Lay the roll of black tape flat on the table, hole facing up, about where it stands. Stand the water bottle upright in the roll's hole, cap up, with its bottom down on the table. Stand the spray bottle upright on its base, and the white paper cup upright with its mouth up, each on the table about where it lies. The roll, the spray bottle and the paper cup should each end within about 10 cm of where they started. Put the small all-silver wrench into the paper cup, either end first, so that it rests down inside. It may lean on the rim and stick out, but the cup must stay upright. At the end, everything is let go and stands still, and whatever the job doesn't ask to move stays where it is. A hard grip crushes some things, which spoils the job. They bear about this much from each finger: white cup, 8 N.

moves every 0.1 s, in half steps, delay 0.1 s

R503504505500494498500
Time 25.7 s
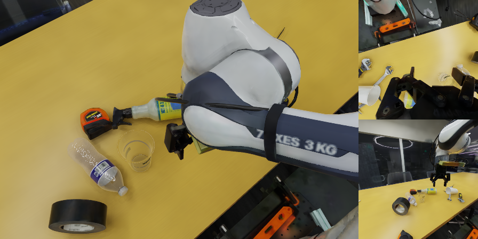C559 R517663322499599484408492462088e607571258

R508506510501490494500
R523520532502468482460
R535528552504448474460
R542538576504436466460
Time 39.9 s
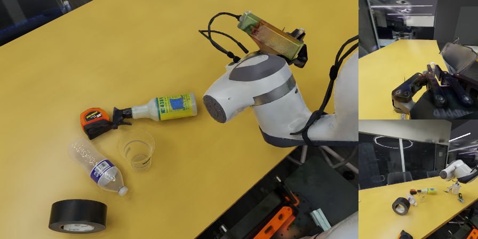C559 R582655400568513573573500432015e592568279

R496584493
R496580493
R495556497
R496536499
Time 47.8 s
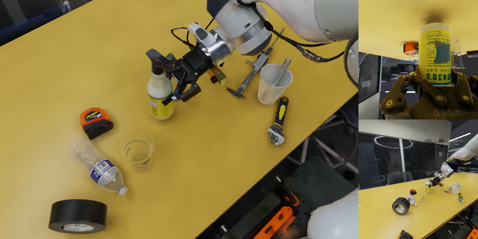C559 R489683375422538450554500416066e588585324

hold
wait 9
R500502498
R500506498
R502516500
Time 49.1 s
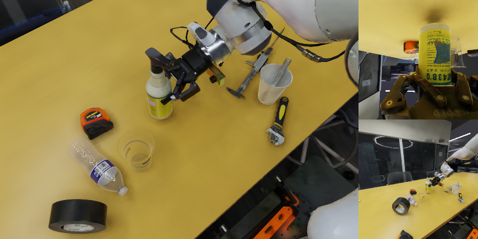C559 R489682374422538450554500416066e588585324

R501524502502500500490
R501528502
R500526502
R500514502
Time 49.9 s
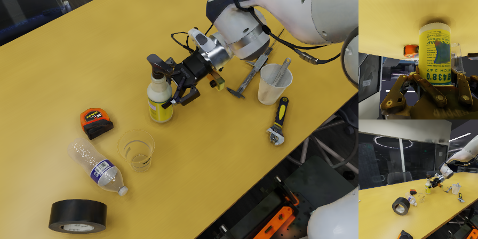C559 R489687374422538451554501416069e588586326

R500504498500498500515
R502504500500500500505
hold
hold
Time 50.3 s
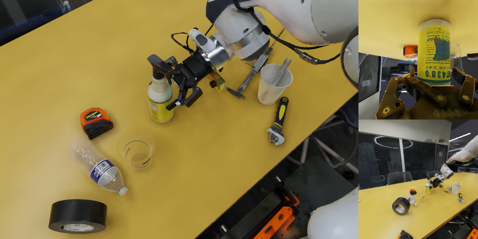C559 R490688374422538450554501416088e588586326

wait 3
R505498503
R509494506
R528480519
R547466528
R569452529497500495500
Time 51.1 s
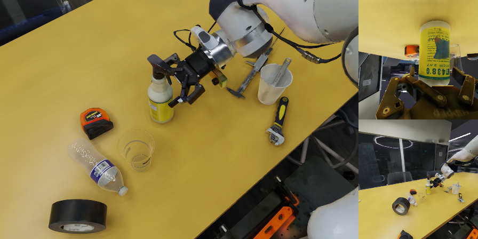C559 R493686377421538451553502415088e589586326

R573448522494500492500
R571442486483506475500
R570436457472512460500
R555428417466518445470
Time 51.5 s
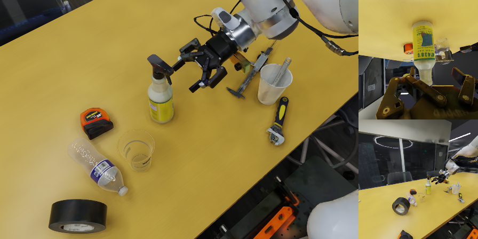C559 R507675379424542450550487414088e592581318

R542424401462520437470
R512434390463522431473
R491440391463524430484
R458456393469524431494
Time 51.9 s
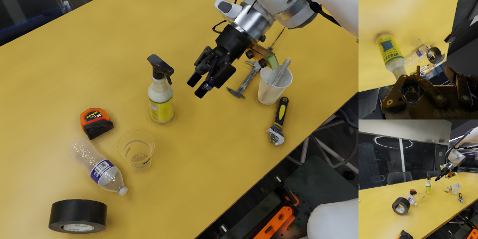C559 R513660359440560446520446418060e589570293

R440466399473524432500
R421484411478524437500
R412494421481522442500
R404510430482524444500
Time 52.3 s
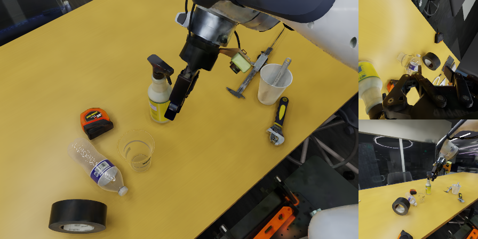C559 R497653336465574442471433432058e584569282

R395520434482524444500
R389530440484526447500
R389536447485526449500
R392548454487526452500
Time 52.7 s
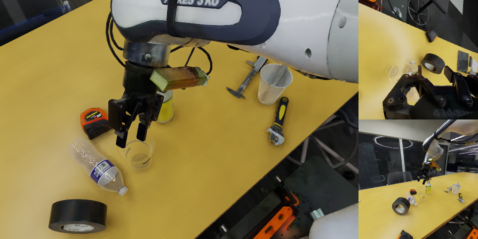C559 R474658322483576437435444449058e577574295

R391554455485528451500
R395564458485528451500
R398568463485528451500
R403576468485530451500
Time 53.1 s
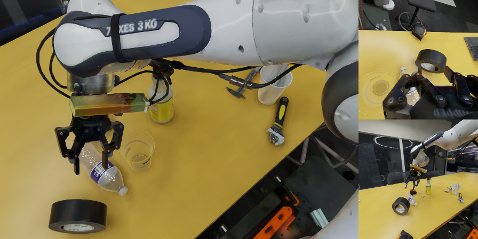C559 R455670312494573432412464469058e565585314

R407578469485530451500
R423572477486526457500
R434564482486522464500
R464534496493512480500
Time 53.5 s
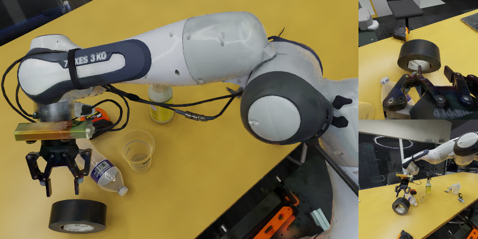C559 R437687305502565424401493491058e546605323

R484512500496506491500
R498494501
R502494500
hold
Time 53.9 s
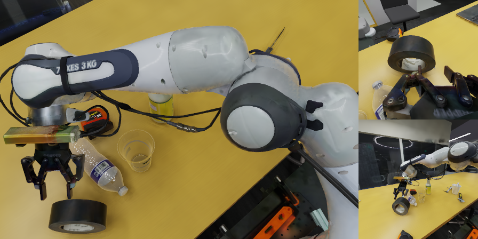C559 R433690305503563422400500496058e541613323

hold
R503502497
R502506490
R504520474
R505530460
R506530458502498500500
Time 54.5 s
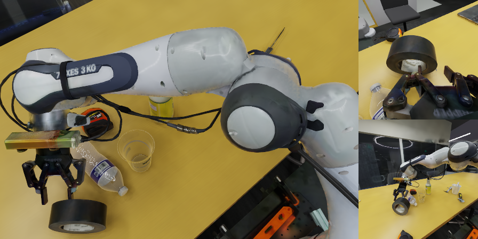C559 R434694300503562422400500496058e540612323

R504522468
R502508484
R503504495
R502500499500502502460
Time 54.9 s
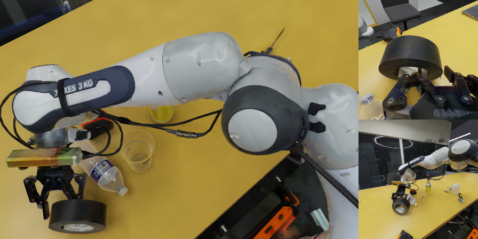C559 R435697295504563422400500495058e540611322

R502498500500500500460
R502498500500500500460
R500498500500500500460
R500500500500500500466
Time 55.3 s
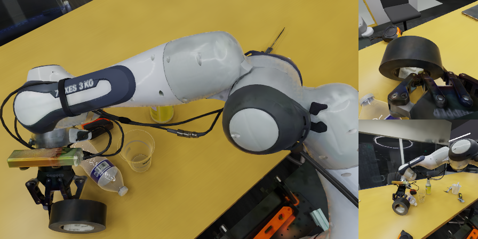C559 R435697295504563422400500495033e540611322

R500500500500500500469
R500500500500500500469
R500496500500500500469
R500492500
R500476500502500499490
R500460500507500498490
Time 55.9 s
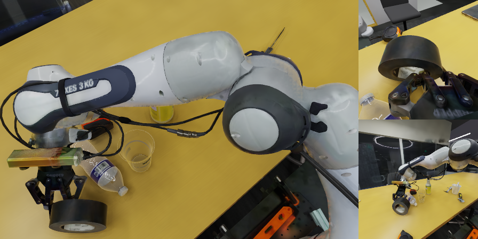C559 R435697296504563422400500495031e541610321

R502452500526502488490
R502456500542504481490
R500466498555506478490
R500474500557508477490
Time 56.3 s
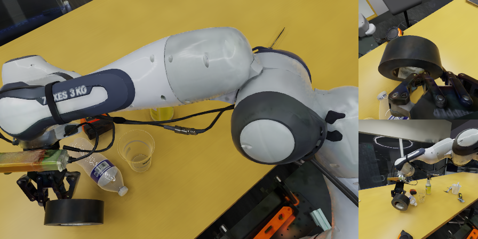C559 R435689296509578438401510499031e541603314

R504484507561510478490
R505484505561512478490
R508488502564514482490
R512494503565514485490
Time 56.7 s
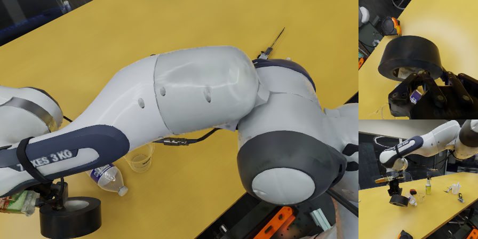C559 R436685296519595476404523515031e539596300

R514510503568516490490
R516518502568516492490
R514530503567514495490
R514538503564512497490
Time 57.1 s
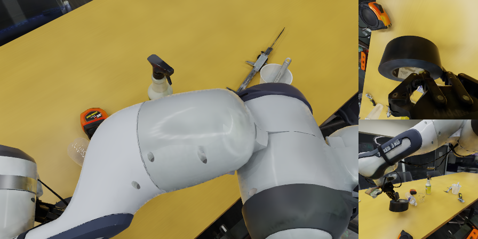C559 R438689296527594520409518536031e536595287

R507540504558508499490
R505536503549504500490
R501516506531502501490
R501502506516502502490
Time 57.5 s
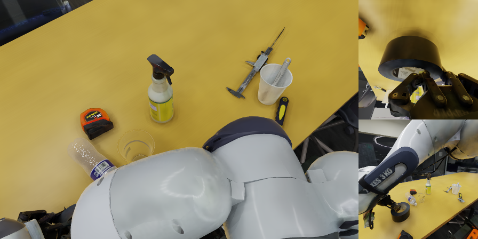C559 R441698295529580553411503545031e531599277

R498492508
R499490504
R500494500
R500494500
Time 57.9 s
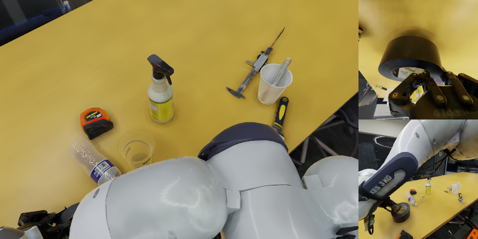C559 R440698296529578556411500546031e530600276

R500494502
R500494500
R500496500
hold
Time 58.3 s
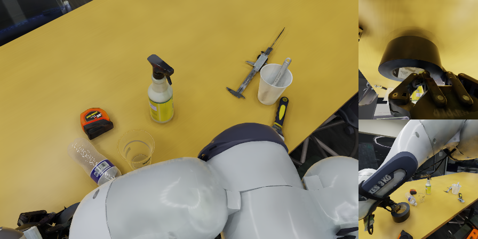C559 R440698296529577556411500546031e530600275

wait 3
R500502500
R500506500498500500490
R500520500
R498532501496500499490
R498534501
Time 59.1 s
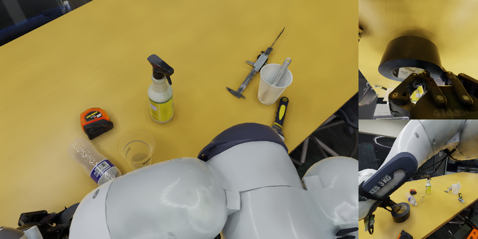C559 R441699296529578556411501546031e530600275

R498526501
R498510500
R498506500
R498504500500500502523
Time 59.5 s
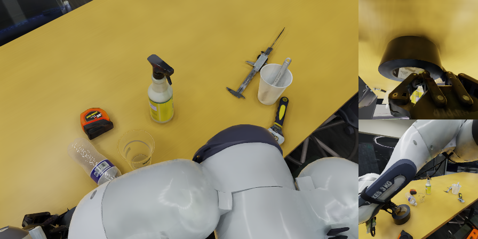C559 R440703296529578555411501546031e529602276

R498504500500500502523
R500504500500500500523
R502504500500500500515
R500504500500500500505
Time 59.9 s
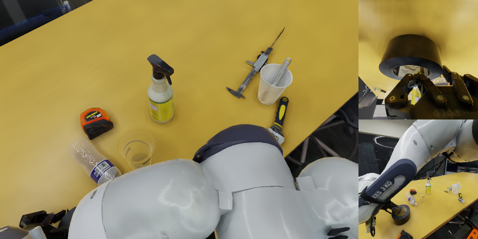C559 R440703296529578555411501546054e529602276

hold
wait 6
R500496498
R499492496
R496472489
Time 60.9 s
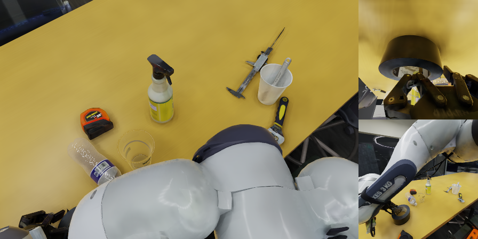C559 R440703296529579555411501546054e529602276

R494456484
R493438480497494497500
R493436478492488492500
R501428502480464481525
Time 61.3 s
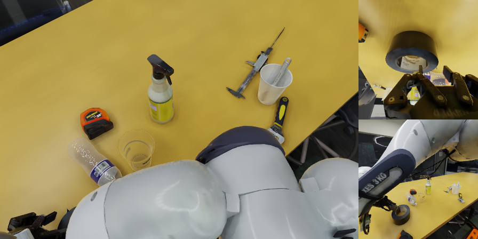C559 R438693292528579554409504541054e532599276

R507424522470446472525
R527438568464432471523
R539462596462422470513
R543508611467420474500
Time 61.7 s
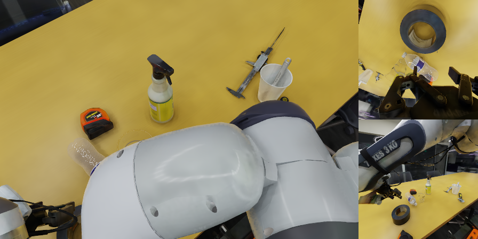C559 R441679304521586547405529490079e540590282

R539530610471420475500
R530552589474426479500
R522560573478434482500
R512542536486460488500
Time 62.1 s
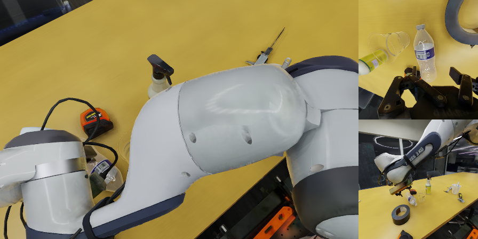C559 R447687323513591540427536442079e550584290

R507522514493482494500
R499502496499492498500
hold
hold
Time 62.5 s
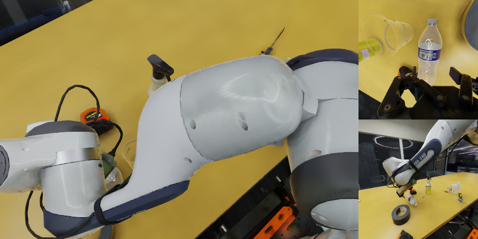C559 R448691326511592538438536431079e550584292

hold
R503504503
R505506503
R508522510500500502500
R510536517
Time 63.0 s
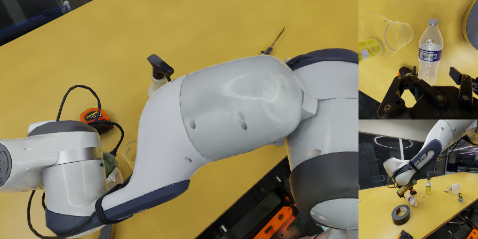C559 R448692327511592538438536431079e550584293

R510552525
R507558524
R504546517
R503530513
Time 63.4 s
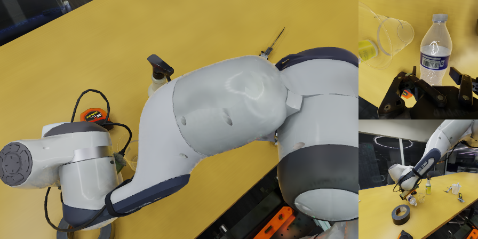C559 R450702331511592537438536430079e549586295

R501510506
R500506502
R500504500500502500460
R500502500500502500460
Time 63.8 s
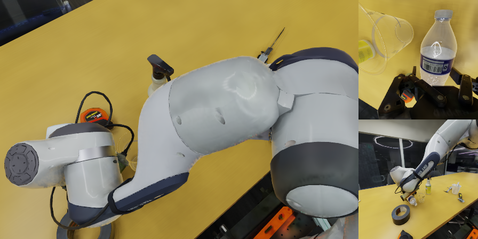C559 R451705333511592537437536431078e548587296

R500500502500500500460
R500500502500500500460
R500500500500500500460
R500500500500500500460
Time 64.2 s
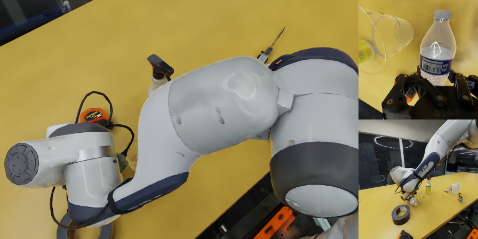C559 R451705333511592538437536431062e548587296

R500500500500500500460
R500496500
R500492500
R501474496497502503490
R501454494495504505490
R501428480480514516490
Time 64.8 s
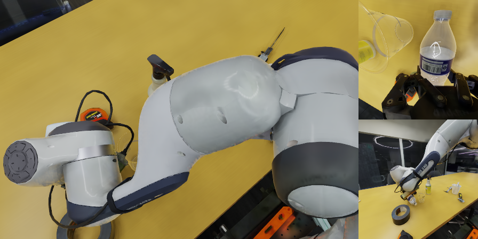C559 R450702333510593537436534431062e549585296

R502418466467524525490
R502412457457530533490
R504414450454534536490
R500418440450534537490
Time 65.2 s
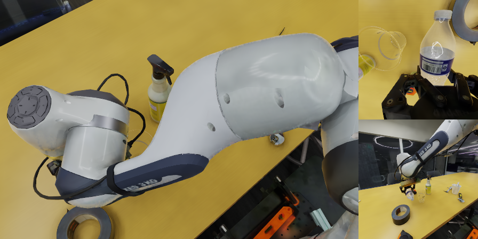C559 R450685326496599513419504441062e561578293

R502418439448534535490
R503426437447536533490
R501434436447536531490
R501446434446538528490
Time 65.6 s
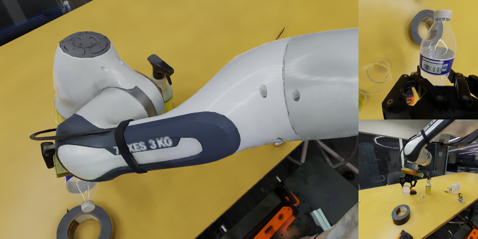C559 R449669314470594481410466472062e574572286

R502450433444540528490
R502464439443540525490
R503476443443542523490
R500494447442542519490
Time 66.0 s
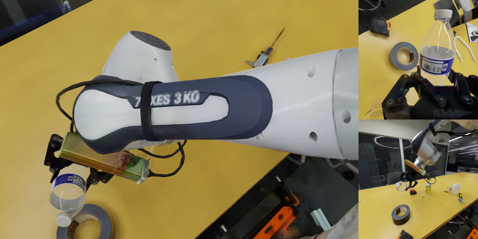C559 R449660301445573458417448518062e583569279

R498502450440544519490
R498514458440544517490
R498522467443544515490
R494530472439544512490
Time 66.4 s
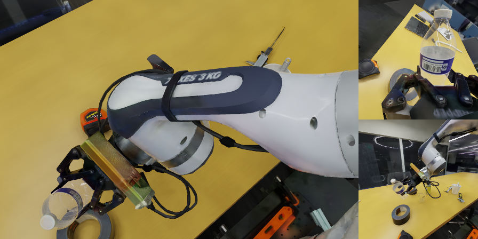C559 R449663291422542454439462570062e584569277

R491536477436546511490
R491540487444540509490
R492536492453536507490
R491516496472522506490
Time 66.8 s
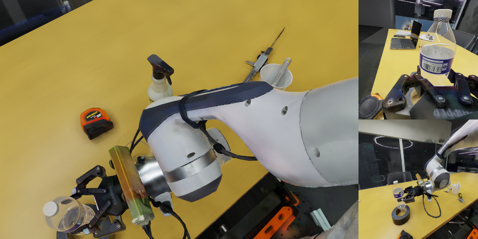C559 R448670288409522465463492593062e581570280

R495508495487510503490
hold
hold
hold
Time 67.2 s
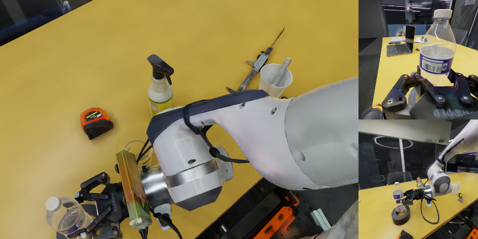C559 R447672288406518470470501595062e578570281

hold
R500500500
R500504500
R500516500
R500526502501500502490
R500540502
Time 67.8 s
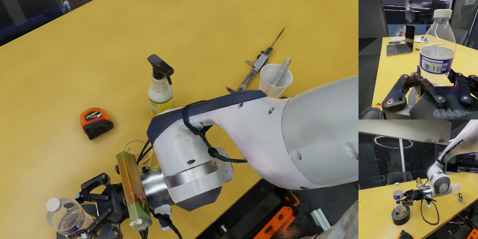C559 R447674288406517470470500595062e577571282

R499546504
R500550502
R498546501
R500536502
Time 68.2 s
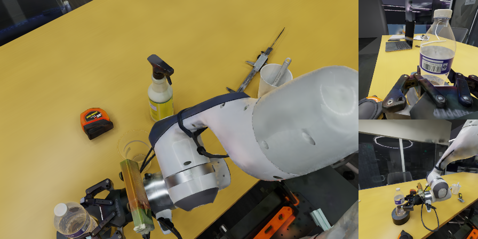C559 R447684288406517470470500595062e569573288

R500524502
R500510502
R498504500
R498502500500500500526
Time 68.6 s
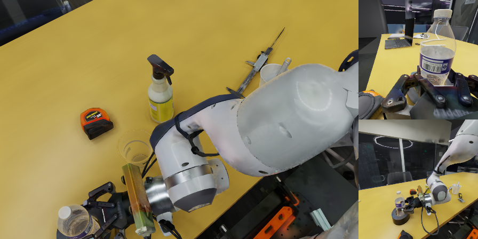C559 R447688288406517470470500595062e566575291

R498502500500500500526
R500500500500500500526
R500500500500500500519
R500500500500500500509
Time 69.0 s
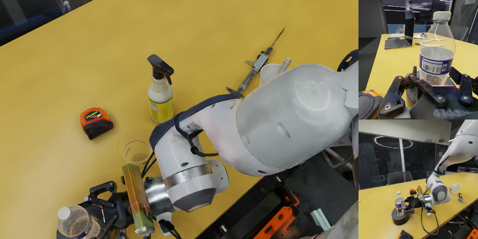C559 R447688288406517470470500595083e566575291

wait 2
R506498501
R513496505
R540486512
R563478519
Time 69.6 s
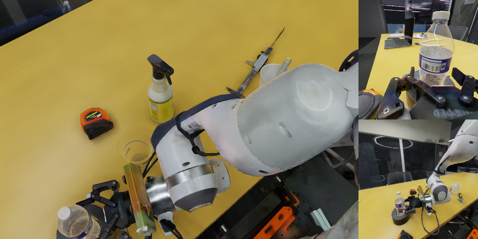C559 R449688289406517471470500595088e568574290

R585460524
R587452523
R572436517
R556426514
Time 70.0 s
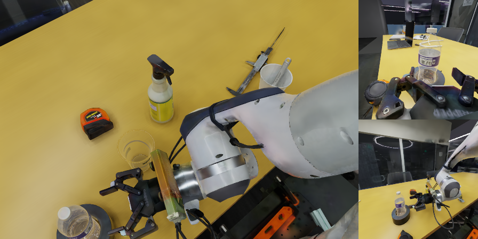C559 R464680294406516471471500596088e581570282

R531446507
R519476505
R506500499
hold
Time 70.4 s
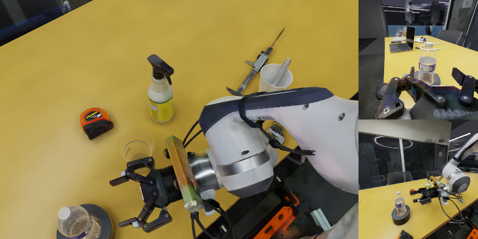C559 R470670295406516471470500596088e594568272

hold
hold
hold
hold
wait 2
